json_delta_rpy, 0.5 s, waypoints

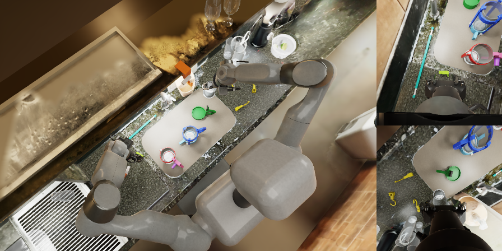R 494 -323 139, 26 -7 -96, 51 85 8, 88. L 462 244 67, 6 -16 -99, -94 -35 0, 69. Camera 132 133 1272, 23 -18 -96, -62 -79 0

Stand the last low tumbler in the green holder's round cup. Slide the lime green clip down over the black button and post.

{"right": {"position": {"x": 16.2, "y": -19.1, "z": -23.0}, "rotation": {"roll": -6.4, "pitch": -1.9, "yaw": 10.6}, "grip": 1.00}, "left": {"position": {"x": 0.0, "y": 0.1, "z": 0.0}, "rotation": {"roll": 0.1, "pitch": 0.0, "yaw": 0.0}, "grip": 0.78}}
